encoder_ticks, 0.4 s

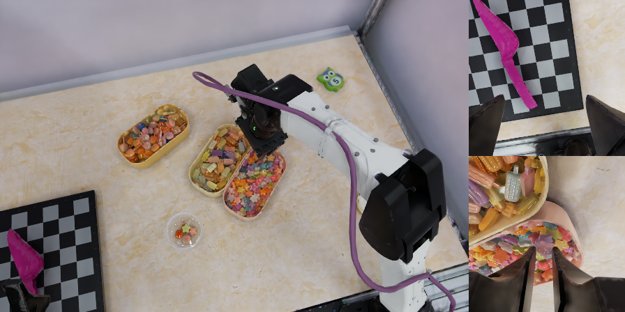R joints 22 125 108 -62 2 5, 409 -143 64, 18 5 -98, 27 -96 0, 17. L joints 25 51 59 -64 21 27, 200 349 197, 62 -11 -78, -16 -99 1, 85. Camera 152 0 740, 36 -10 -93, -24 -97 1
2294,3473,3279,1345,2068,2110,17,2331,2631,2717,1326,2286,2359,85

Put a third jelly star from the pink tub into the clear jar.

2293,3472,3283,1338,2068,2110,5,2331,2631,2717,1326,2286,2359,86
